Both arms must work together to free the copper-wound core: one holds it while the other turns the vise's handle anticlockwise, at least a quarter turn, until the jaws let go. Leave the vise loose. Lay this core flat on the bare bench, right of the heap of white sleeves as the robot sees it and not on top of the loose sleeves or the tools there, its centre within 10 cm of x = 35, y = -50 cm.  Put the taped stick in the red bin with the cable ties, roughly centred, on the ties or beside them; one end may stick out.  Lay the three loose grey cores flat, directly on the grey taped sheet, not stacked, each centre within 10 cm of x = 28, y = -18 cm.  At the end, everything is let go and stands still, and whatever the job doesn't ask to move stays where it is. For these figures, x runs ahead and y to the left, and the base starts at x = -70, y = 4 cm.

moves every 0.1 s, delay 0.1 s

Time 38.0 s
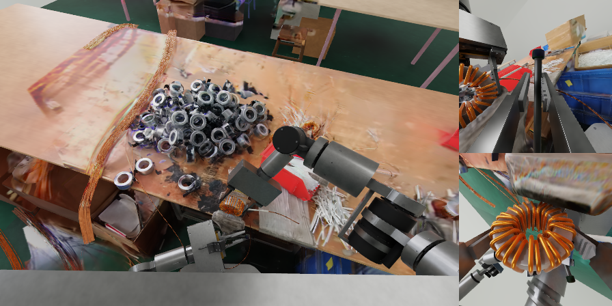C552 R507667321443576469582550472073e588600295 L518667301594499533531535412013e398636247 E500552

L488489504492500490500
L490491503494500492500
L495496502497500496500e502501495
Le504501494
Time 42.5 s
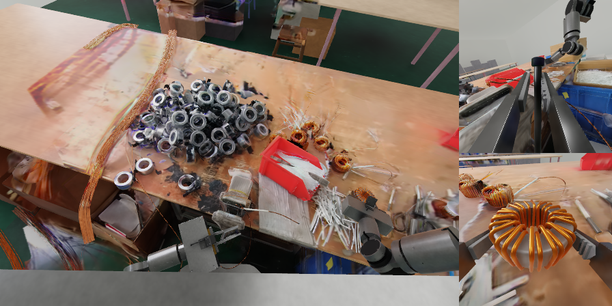C552 R641696343543547577587501451073e642606277 L513663303594492534535522409013e397636247 E500552

R507513486498496499490e504502494
R503504495e502501498
hold
hold
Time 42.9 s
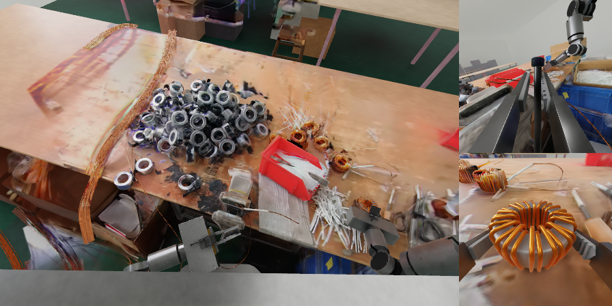C552 R643699340540548578589500454073e643607275 L513663303594492534535522409013e397636246 E500552

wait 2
R500499500500500500514 L500499499500500500529
R500499500500500500506 L499499499500500500529
R500489501 L492489494500500500510
R500480500 L485478489
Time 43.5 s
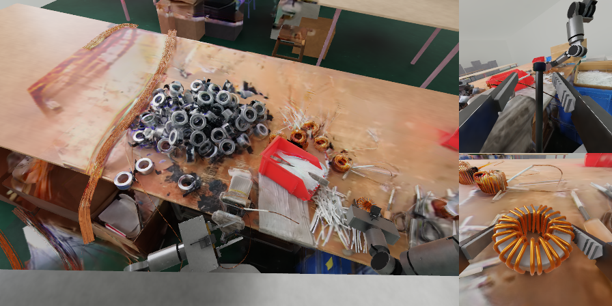C552 R643697340540548578589500454081e645605275 L512660303593491535536522409042e395636244 E500552

R500471498 L485471488499500502500e476501473
R500465498 L489467489498500504500e479499473
R500464498 L494466491497499506500
R500464496 L497465493496499507500
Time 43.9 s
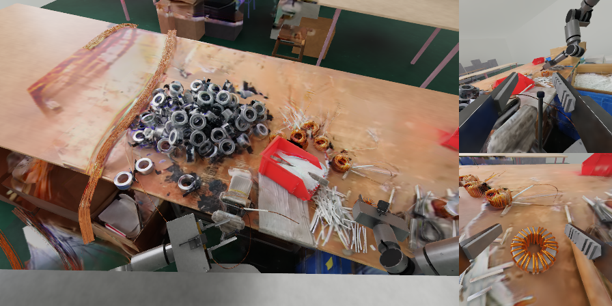C552 R643683339540548578589499454080e652598274 L508645298594496535535521409042e386636236 E500552

R500470496 L497470495496499507500
R500476497 L498475496497499506500
R500487498 L499488498498499503500
R500497499 L499496500
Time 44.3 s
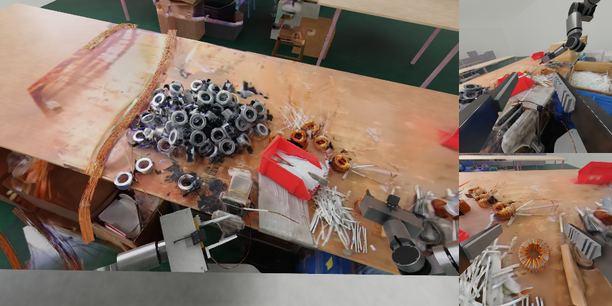C552 R642673338540548578589500454080e658593272 L507634296593505536534520408042e383636235 E500552

hold
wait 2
B501499494
B502499489
B503499484
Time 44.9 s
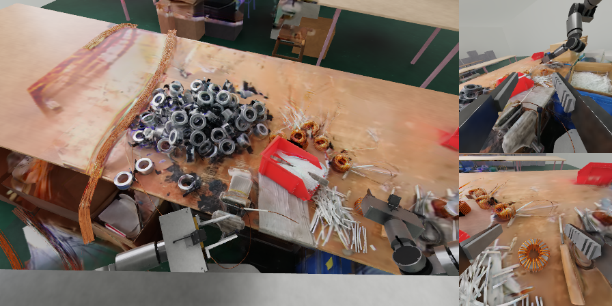C552 R643673337541548578589500454080e658593271 L507635296593505536534520408042e383636236 E500552

B504499481
B505499480
B505499479
B505499479
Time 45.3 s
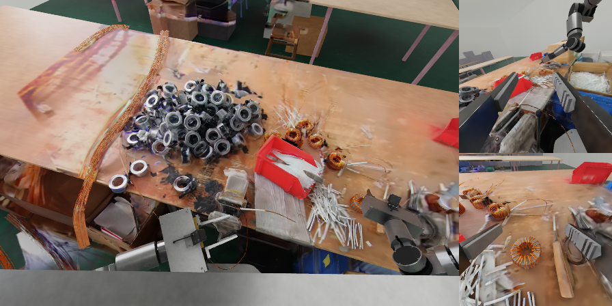C552 R643673336541548578588500453080e658593270 L508635296593505535534520408042e383636237 E500552

B505499479
B505500479
B505500479
B505500479
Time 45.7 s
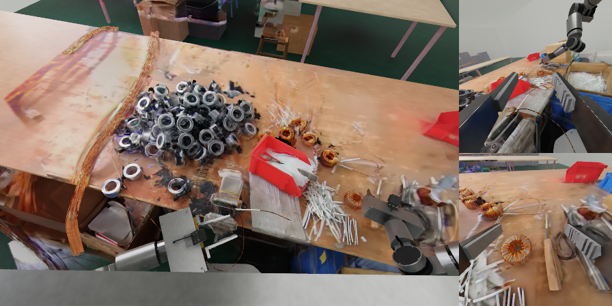C552 R643673339541548578589500454080e659593273 L508635298593505536534520408042e383635238 E500552

B505500479
B505500479
B505500478
B505500478
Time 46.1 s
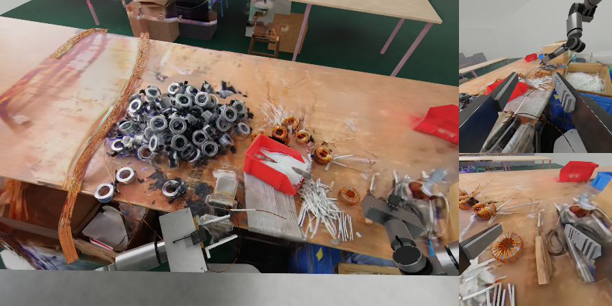C552 R643673339541548578589500454080e659593273 L508635298593505536534520408042e383635238 E500552

B505501478
B505501479
B505501479
B505501479
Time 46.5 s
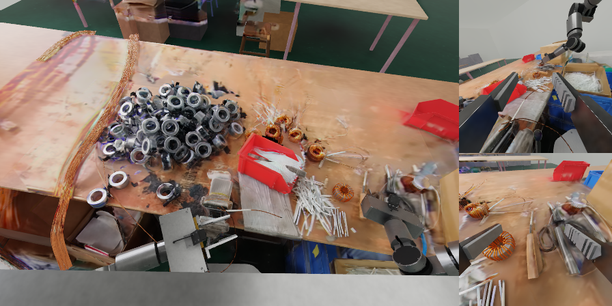C553 R643672336541548578588500453080e657592270 L507634296593505535533520408042e382635236 E500552

B505501479
B505501479
B505501479
B504501479
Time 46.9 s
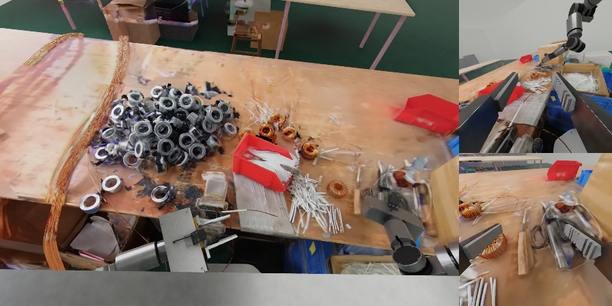C552 R643673340541548578588500453080e657593274 L507635300593505535533520408042e382636241 E500552

B504501479
B505501479
B505500479
B505500478
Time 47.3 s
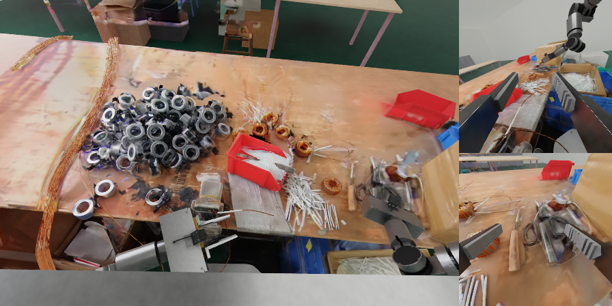C552 R643673340541548578588500453080e658593274 L507635300594505535533520408042e382636241 E500552

B505500478
B505500478
B505500479
B505500479
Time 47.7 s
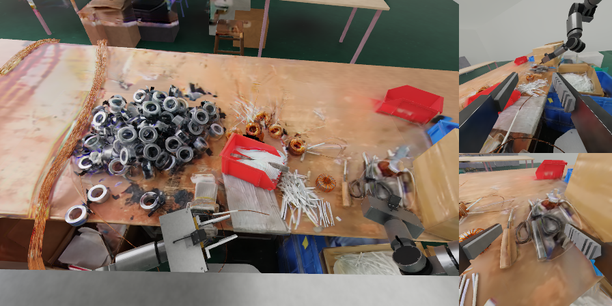C552 R642670342541548578588500453080e657591277 L506632302594505535533520408042e381633243 E500552

B505500479
B504500479
B504500479
B504500479
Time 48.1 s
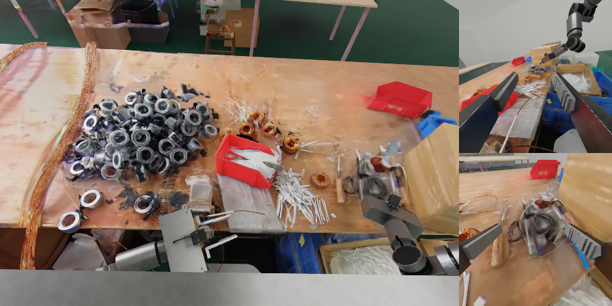C553 R643671338541548578589500454080e659592272 L508634297593505535534520408042e383634237 E500552

B505500479
B505500479
B505500479
B505499479
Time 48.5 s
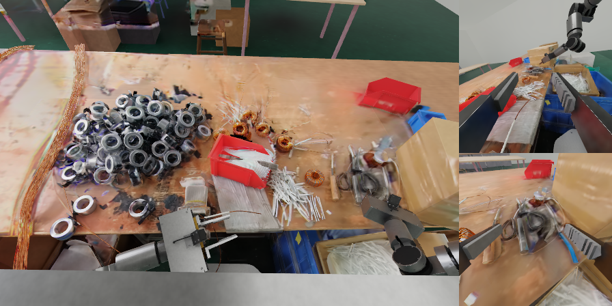C553 R643673336541548578589500454080e658593270 L508635295593505535534520408042e383636235 E500552

B505499479
B505499478
B505499478
B505499479
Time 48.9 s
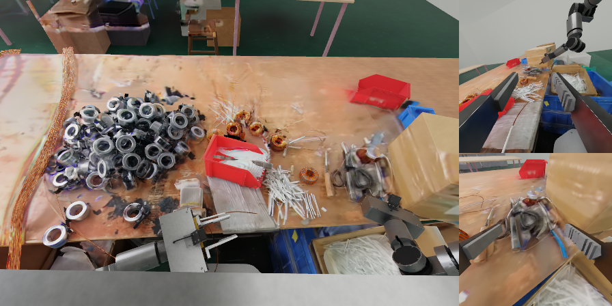C553 R643673336541548578589500454080e658593270 L508635295593505535534520408042e383636235 E500552

B505499479
B504498479
B504498479
B505498478
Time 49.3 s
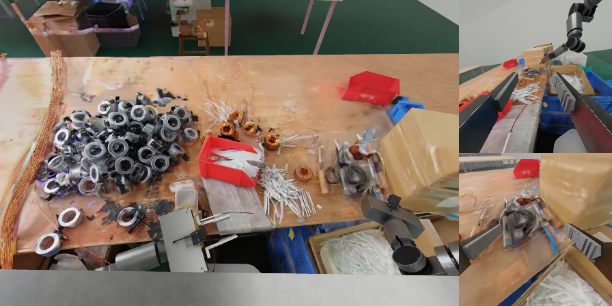C552 R643671338541548578588500453080e658591272 L508633298594505535533520408042e383634238 E500552

B505498478
B505498479
B505498479
B505498479
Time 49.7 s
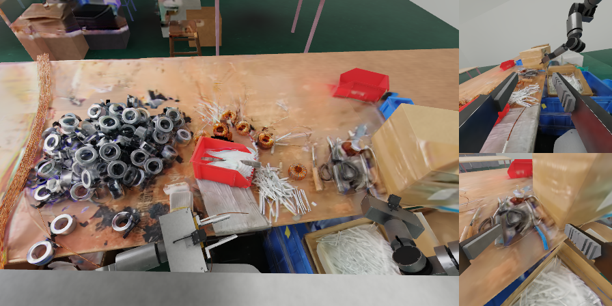C553 R645672338540548578589500454080e660592273 L510634297593505536535520408042e385635236 E500552

B505498479
B505498479
B505498479
B505498479
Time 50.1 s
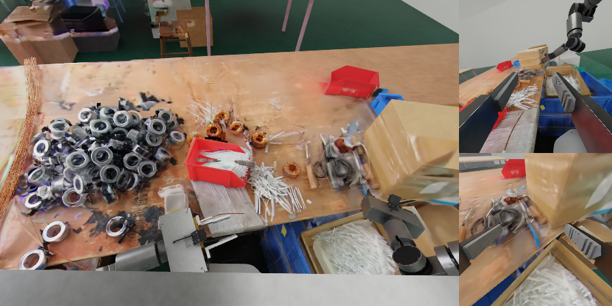C553 R645672338540548578589500454080e660592273 L510634297593505536535520408042e385635236 E500552

B505498479
B505499478
B505499478
B505498479
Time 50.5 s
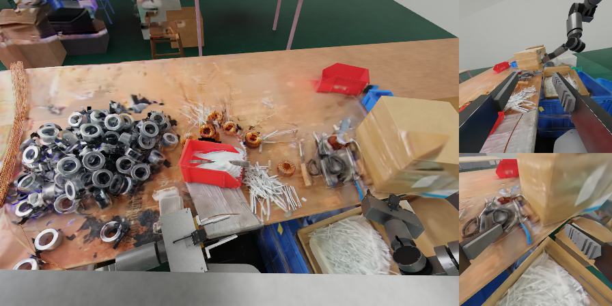C552 R644673335541548578588500453080e659593269 L508635295594505535533520408042e383636236 E500552

B505498479
B505498479
B505498479
B505498479
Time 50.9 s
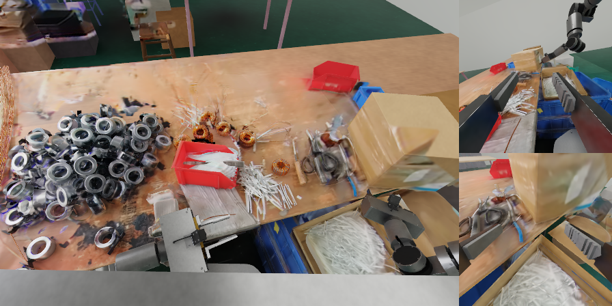C552 R644673335541548578588500453080e659593269 L508635295594505535533520408042e383636236 E500552

B505498479
B505498478
B505499479
B505499479
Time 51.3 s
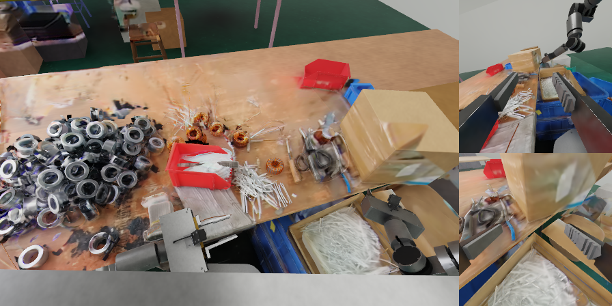C553 R644673336541548578588500453080e659593271 L508635296593505535533520408042e383636237 E500552

B504499484
B503499490
B502498494
hold
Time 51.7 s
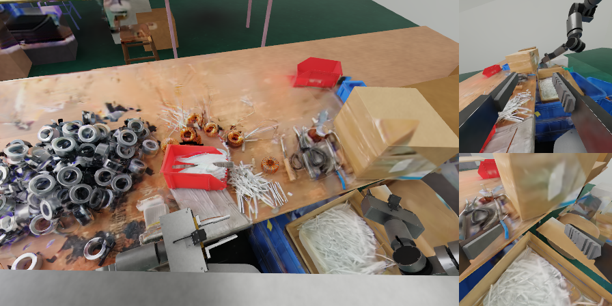C553 R643673337541548578589500454080e658593272 L508635296593505536534520408042e383636235 E500552

hold
hold
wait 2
L498502501e498500501
L491505505499499501500e493499500
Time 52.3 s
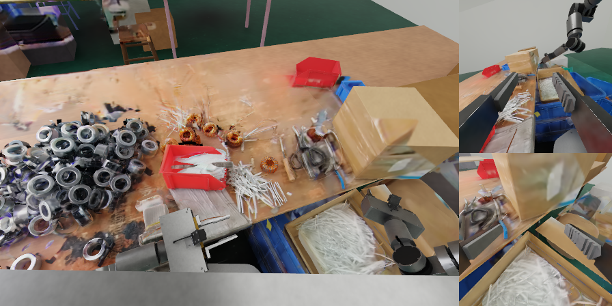C553 R643673337540548578589500454080e658593272 L507635296593505536535519408042e382636235 E500552

L481509510498497501500e487498498
L472513513497496501500e482496495
L465515514498495503500e477494494
L459516515497494503500e473492493
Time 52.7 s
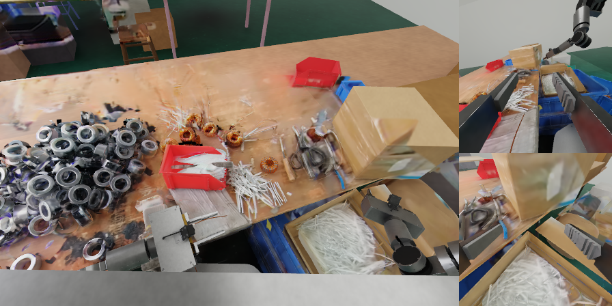C553 R643673337540548578589500454080e658593272 L496641302591510541540516410042e375634234 E500552

L454517515497495503500e470489493
L451516513498496504500e467486494
L449514511498497505500e466484493
L448513508498498505500e466481494
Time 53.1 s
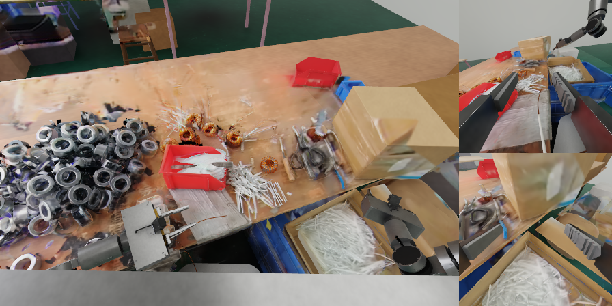C553 R643673337540548578589500454080e658593272 L475647308587516547545515412042e361628231 E500552

L450512505498499506500e468479492
L452510502498500508500e469478494
L455509499498502509500e470476496
L458508498498503509500e472475499
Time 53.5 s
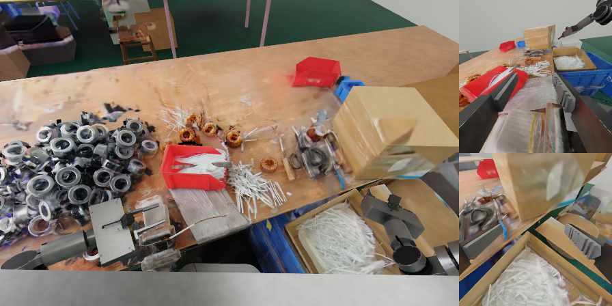C553 R643673337540548578589500454080e658593272 L453651310584527547544515412042e347618230 E500552

L462508495498504509500e473474501
L465508494497503509500e476474502
L468507494496503510500e479476503
L472507495497503510500e483478504
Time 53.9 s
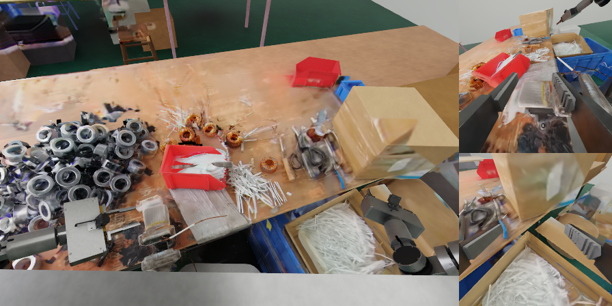C553 R643673337540548578589500454080e658593272 L438654308582540541539515409042e337608230 E500552

L476506496498503509500e486482504
L481505496497502506500e490485503
L486504497499502505500e493489503
L493502499499501503500e496494502
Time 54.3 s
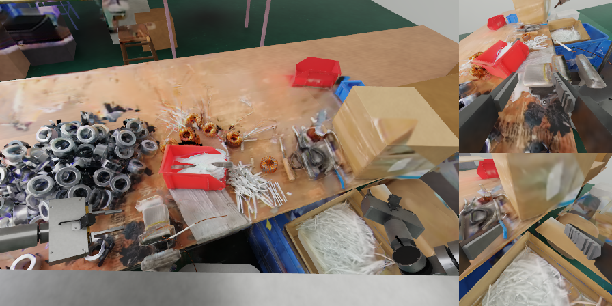C553 R643673337540548578589500454080e658593272 L429656307578550537534517407042e332601231 E500552

L498501500e499498501
hold
hold
hold
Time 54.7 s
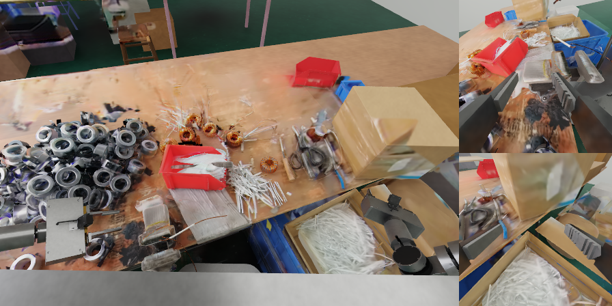C553 R643673337540548578589500454080e658593272 L428656307578551537533516407042e330599232 E500552

hold
L496503499499499501500e498497500
L486512497496497504500e494490500
L473523495492494507500e489482503
L460531493490491510500e485473506
L450536490488489512500e484466511
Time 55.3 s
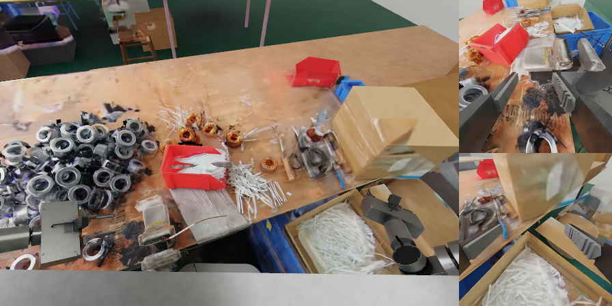C553 R643673337540548578589500454080e658593272 L418664305569561538540510409042e327592234 E500552

L444536489488488514500e484462518
L442533490489488514500e487460526
L445528490491490514500e491460534
L451523494492490513500e497464542
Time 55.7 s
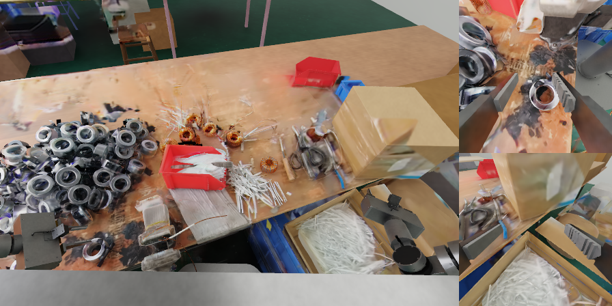C553 R643673338540548578589500454080e658593272 L392679301547580537555506417042e322576244 E500552

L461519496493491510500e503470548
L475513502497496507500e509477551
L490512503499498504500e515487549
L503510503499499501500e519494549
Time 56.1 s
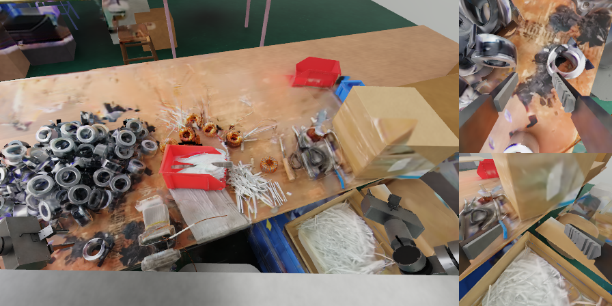C553 R643673338540548578589500454080e658593272 L381685302535586536563507423042e325566264 E500552

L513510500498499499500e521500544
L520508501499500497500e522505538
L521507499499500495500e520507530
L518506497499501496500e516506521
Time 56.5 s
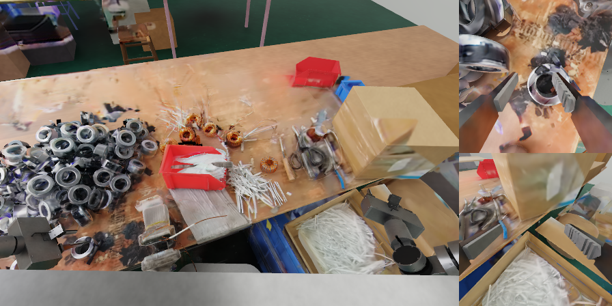C553 R643673337540548578589500454080e658593272 L388688303538586535565502424042e333565279 E500552

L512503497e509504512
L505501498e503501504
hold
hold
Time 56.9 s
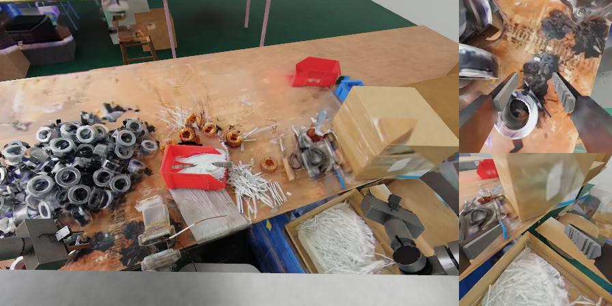C553 R643673338540548578589500454080e658593272 L390689302539585535565502424042e336567284 E500552

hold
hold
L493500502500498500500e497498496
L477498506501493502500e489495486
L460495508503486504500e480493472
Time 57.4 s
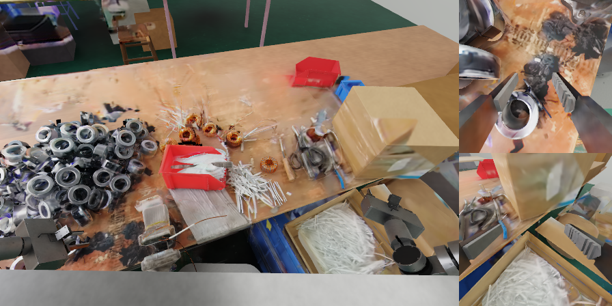C553 R643673337541548578589500454080e658593272 L387688304537585537568503427042e333566280 E500552

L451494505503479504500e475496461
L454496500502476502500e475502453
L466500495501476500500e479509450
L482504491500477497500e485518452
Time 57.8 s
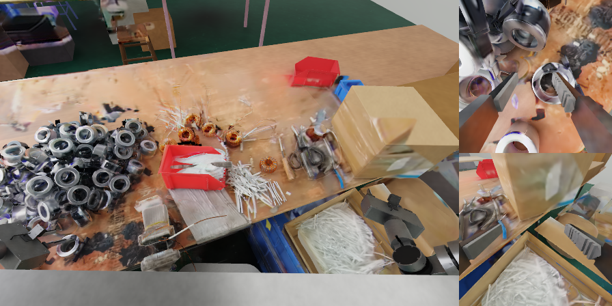C553 R643673338540548578589500454080e658593272 L367687303518585549588508452042e324567263 E500552

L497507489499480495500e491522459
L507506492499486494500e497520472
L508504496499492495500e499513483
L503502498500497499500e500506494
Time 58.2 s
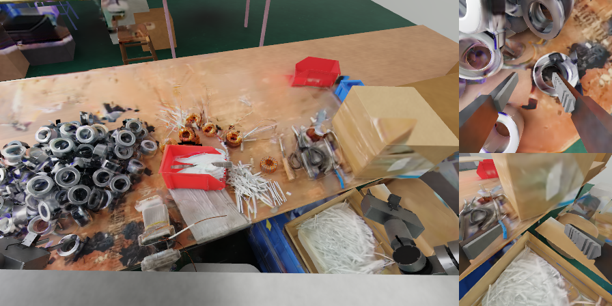C553 R643673338540548578589500454080e658593272 L367690299514585551596501472042e321574250 E500552

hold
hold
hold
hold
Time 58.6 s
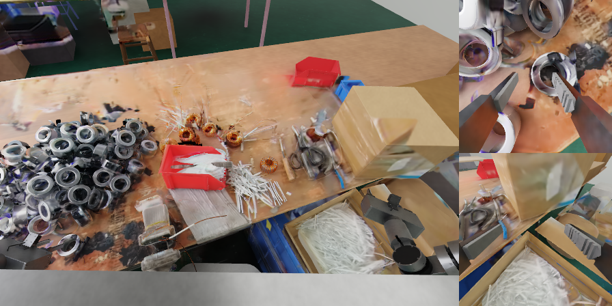C553 R643673338540548578589500454080e658593272 L368690299513585551596501473042e321577247 E500552

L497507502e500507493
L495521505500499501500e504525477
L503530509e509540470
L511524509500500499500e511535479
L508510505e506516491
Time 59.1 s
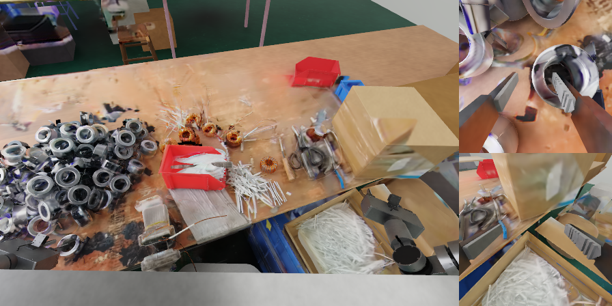C553 R643673338540548578589500454080e658593272 L369700302513585551596501473042e323586241 E500552

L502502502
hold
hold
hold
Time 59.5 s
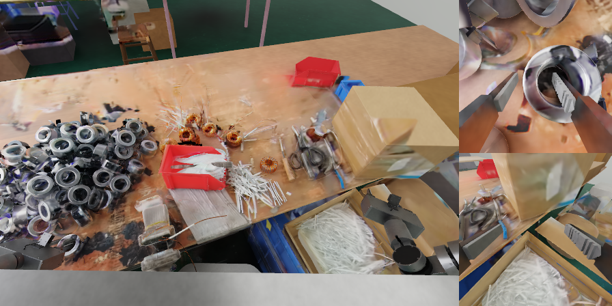C553 R643673338540548578589500454080e658593272 L370700302513585551596501473042e324589239 E500552

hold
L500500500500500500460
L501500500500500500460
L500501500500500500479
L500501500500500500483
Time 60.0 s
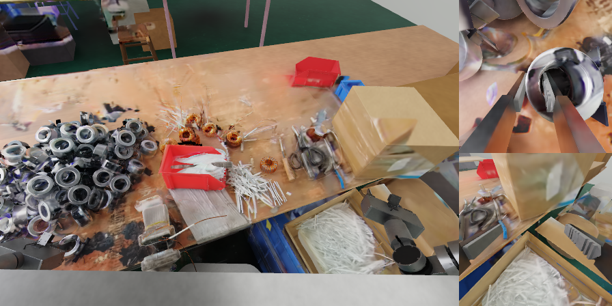C553 R643673338540548578589500454080e658593272 L370700303513585551596501473018e324588239 E500552

L500500500500500500482
L500500500500500500482
L507484500498502495490
L513468500496504490490
L524464499495505487490
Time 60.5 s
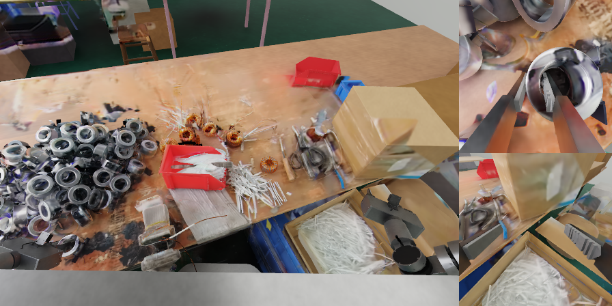C553 R643673338540548578589500454080e658593272 L372693303520585548596493472018e323583242 E500552

L534465498493506486490
L533469500494506487490
L531474499495506488490
L517487498497503493490
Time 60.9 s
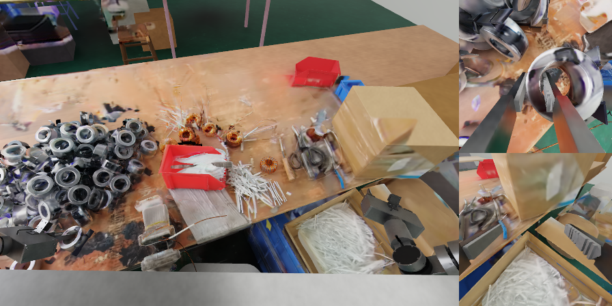C553 R643673337540548578589500454080e658593272 L386679303541582539589472465018e321572245 E500552

L504498498
hold
hold
L500499502e500498503
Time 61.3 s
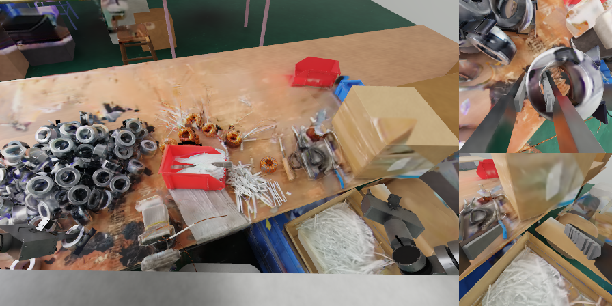C553 R643673338540548578589500454080e658593272 L387678303543582538589470465018e321571245 E500552

L500497506500502501490e500494511
L501495511500506503490e501489521
L504492517500509504490e504485530
L511489521501511503490e507484536
